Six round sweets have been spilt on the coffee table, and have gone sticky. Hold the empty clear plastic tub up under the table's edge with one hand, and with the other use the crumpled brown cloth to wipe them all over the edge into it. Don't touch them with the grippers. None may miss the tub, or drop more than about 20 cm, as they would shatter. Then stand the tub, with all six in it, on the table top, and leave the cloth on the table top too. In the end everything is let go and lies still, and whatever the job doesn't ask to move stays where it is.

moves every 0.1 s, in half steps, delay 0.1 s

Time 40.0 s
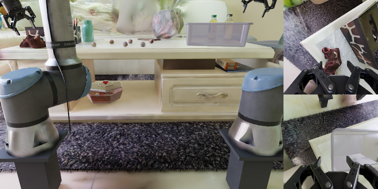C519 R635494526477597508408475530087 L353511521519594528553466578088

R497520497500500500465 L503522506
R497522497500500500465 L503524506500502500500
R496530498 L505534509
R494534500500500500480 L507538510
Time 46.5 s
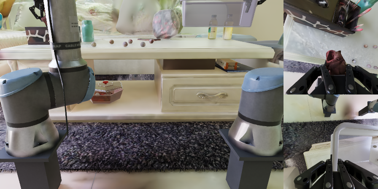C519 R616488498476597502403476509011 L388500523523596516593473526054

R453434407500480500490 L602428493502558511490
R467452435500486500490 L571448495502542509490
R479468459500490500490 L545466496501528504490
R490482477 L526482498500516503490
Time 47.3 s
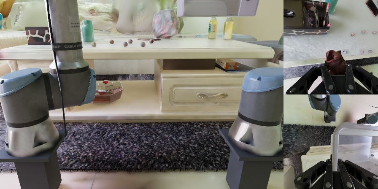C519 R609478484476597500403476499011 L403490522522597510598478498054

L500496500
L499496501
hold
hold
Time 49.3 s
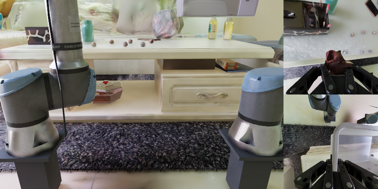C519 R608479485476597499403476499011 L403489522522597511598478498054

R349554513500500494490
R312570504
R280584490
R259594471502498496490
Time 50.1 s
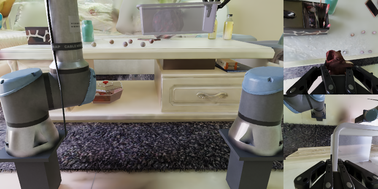C519 R567495483479598499402479499011 L403489522522597511598478498054

R301596395
R315592387500498506490
R342584387500500506490
R374570401500500506490
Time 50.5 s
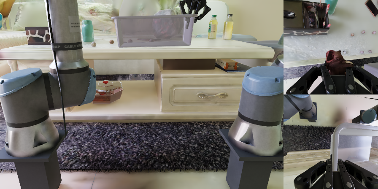C519 R543506472478598500402478498011 L403489522522597511598478498054

R410552422
R444534448
R469518469
R482508484
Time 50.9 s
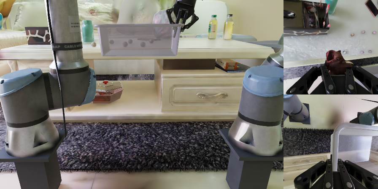C519 R531513462477597500403477498011 L403489522522597511598478498054

R492502491
R496500496
hold
hold
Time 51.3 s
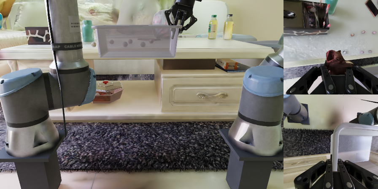C519 R530514461476597500403476498011 L403490522522597511598478498054

R487506507
R451530523
R403568542
R350614559
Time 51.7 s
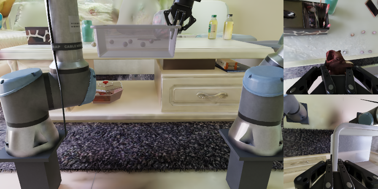C519 R528515462476597500403476498011 L403490522522597511598478498054

R309662567
R341640554
R331668546
R333688537
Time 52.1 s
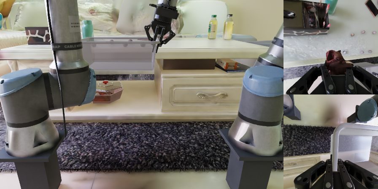C519 R508530469476597500403476498011 L403490522522597511598478498054

R370654524
R373666516
R392656507
R414634503
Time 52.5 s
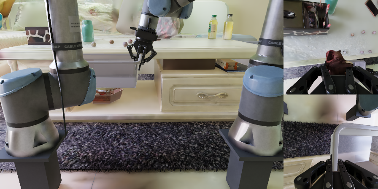C519 R491550472476597500403476498011 L403490522522597511598478498054

R441598500
R465562500
R482536501
R493518501
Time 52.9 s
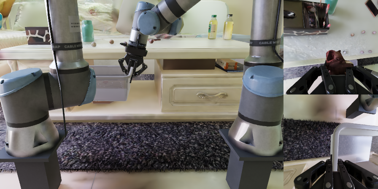C519 R482562472476597500403476498011 L403490522522597511598478498054

R499510501
hold
R504496502
R504494502
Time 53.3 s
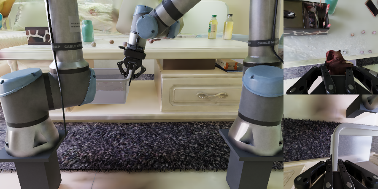C519 R481565472476597500403476498011 L403490522522597511598478498054

R504494502
R503494500
R501492501
R500494500
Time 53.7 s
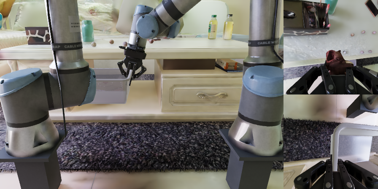C519 R482565472477597500403477498011 L403490522522597511598478498054

hold
hold
hold
hold
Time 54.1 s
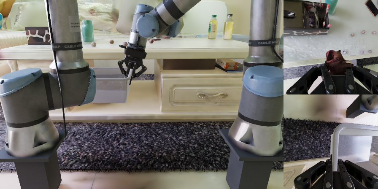C519 R482564472476597500403476498011 L403490522522597511598478498054

hold
R500496511
R499488523
R500478541
R500470554500498500490
R502468558
R500468557
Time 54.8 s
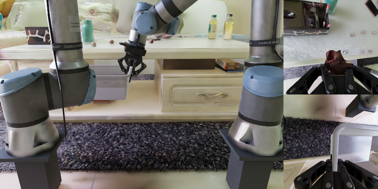C519 R481561476476597500403476498011 L403490522522597511598478498054

R501478543
R502486528
R504494516
R502498509
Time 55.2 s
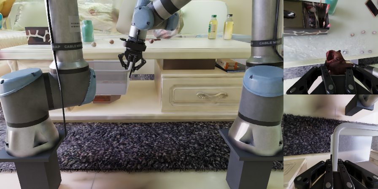C519 R481558482475597500403475497011 L403490522522597511598478498054

hold
hold
R500504497
R500504497
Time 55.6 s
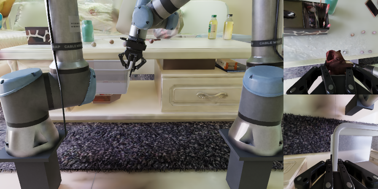C519 R482558483476597500403476497011 L403490522522597511598478498054

R499502496
R499502496
R500502497
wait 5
L503500503500502500490
L507502513500512503490
L513506529501528507490
L523512552502546511490
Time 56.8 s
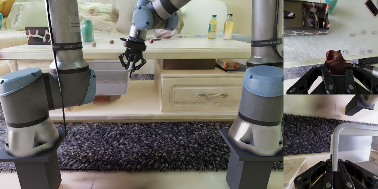C519 R482558483476597500403476497011 L403489523522597511598479496053

L535518574505566514490
L548526594506582519490
L563534613506598522490
L579542628507612523490
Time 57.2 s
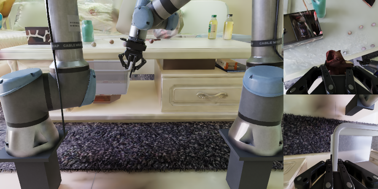C519 R482558483476597500403476497011 L407491530518598507595485472053

L597552639506622524490
L615560644506630524490
L632568645505634526490
L645576641505636526490
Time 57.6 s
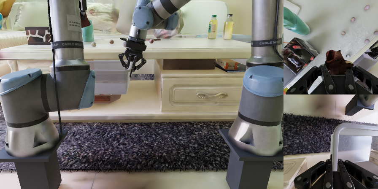C519 R482558483476597500403476497011 L417497546511599503572494430053

L654580633502634526490
L660584622500628524490
L658582607499620523490
L652578592499608520490
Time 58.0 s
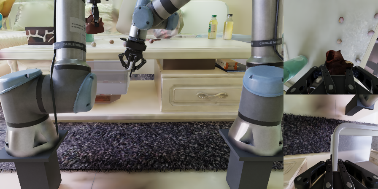C519 R482558483476597500403476497011 L435506562501600501524501403053

L637572575499594517490
L615562557499576514490
L586546541500556511490
L557532527498536507490
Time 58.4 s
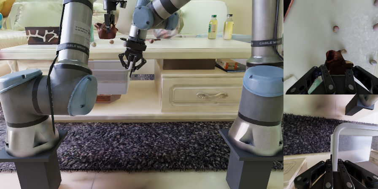C519 R482558483476597500403476497011 L451514572494600502484501401053

L533520516498522504490
L518512508500512503490
L510508505
L504506502
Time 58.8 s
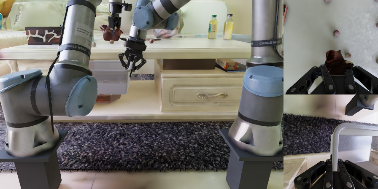C519 R482558483476597500403476497011 L456516574492600502472500404053

L503504503
L501504501
L500504500
hold
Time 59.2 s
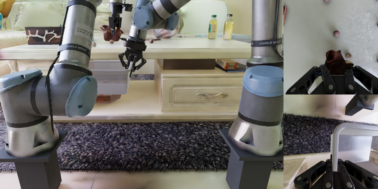C519 R482558483476597500403476497011 L457517575491600503471500404053

hold
L500502500
L500504500
L500504500
L500506500
L500506500
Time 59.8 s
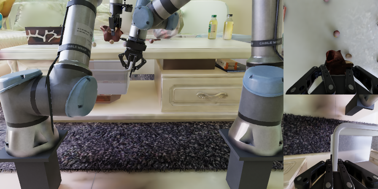C519 R482558483476597500403476497011 L457518575491600503471500404053

L500506500
L500506500
L500506500
L500506500
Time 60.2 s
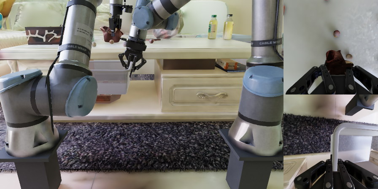C519 R482558483476597500403476497011 L457519575491600502471500404053

L500506500
L500504500
L499504499
L500500500
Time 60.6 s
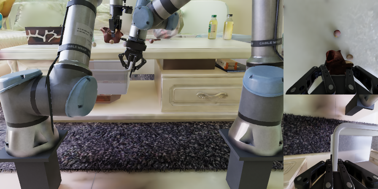C519 R482558483476597500403476497011 L457520575491600503471500404053

L500500500
L500496500
L500494500
L500492500
L500492500
L501494501
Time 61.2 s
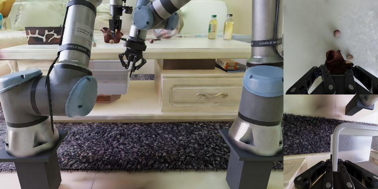C519 R482558483476597500403476497011 L457520575491600502471500404053

L501496501
hold
hold
hold
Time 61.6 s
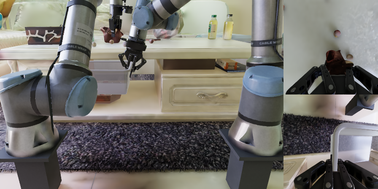C519 R482558483476597500403476497011 L457519575491600503471500404053

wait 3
L496502490
L494504478
L490504468
L488498460
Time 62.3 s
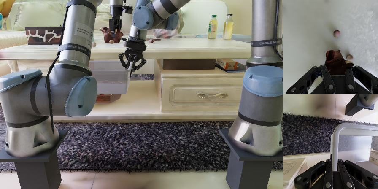C519 R482558483476597500403476497011 L457520574491600502471500404053

L485498457
L482498454
L484498453
L484498453
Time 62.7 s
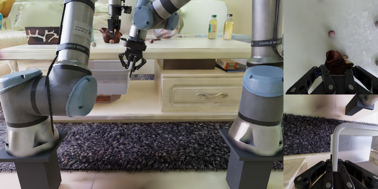C519 R482558483476597500403476497011 L455520569491600502471500404053

L484498453
L484496453500500500460
L484496453500500500460
L482496451500500500460
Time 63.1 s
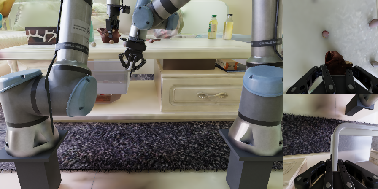C519 R482558483476597500403476497011 L454520564491600502471500404051

L482498451
L482498451
L484498453
L484498453
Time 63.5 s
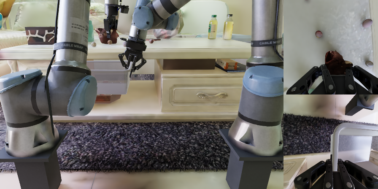C519 R482558483476597500403476497011 L452520558491600502471500404051

L484498453
L484498453
L484498453
L484498453
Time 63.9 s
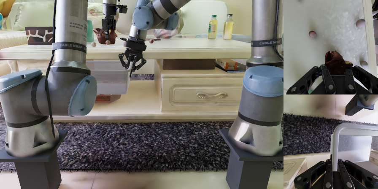C519 R482558483476597500403476497011 L450520552491600502471500404051

L484498453
L482498451
L482498451
L482498451
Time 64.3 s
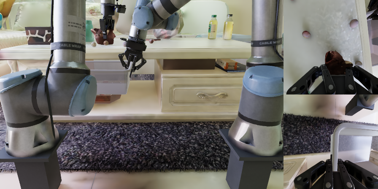C519 R482558483476597500403476497011 L449520547491600502471500404051

L484498453
L484498453
L484498453
L484498453
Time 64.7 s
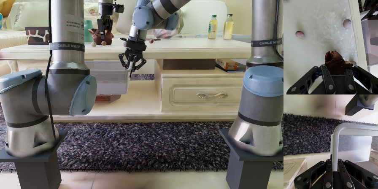C519 R482558483476597500403476497011 L447520541491600502471500404051

L484498453
L484498453
L484498453
L484498453
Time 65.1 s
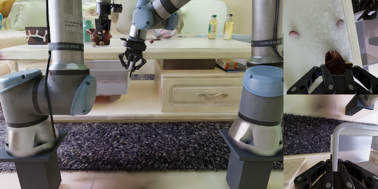C519 R482558483476597500403476497011 L445520536491600502471500404051

L484498453
L484498453
L484498453
L485498451
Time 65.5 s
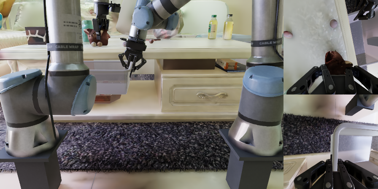C519 R482558483476597500403476497011 L443520530491600502471500404051

L485498451
L485500451
L484500453
L484500453
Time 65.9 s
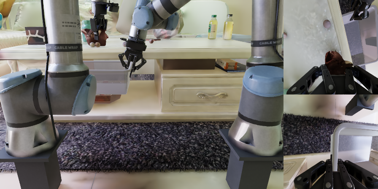C519 R482558483476597500403476497011 L442520524491600502471500404051

L484500453
L484498453
L485498451
L485498451
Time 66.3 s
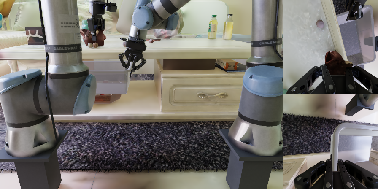C519 R482558483476597500403476497011 L440520519491600502471500404051

L485500451
L484500453
L484500453
L484500453
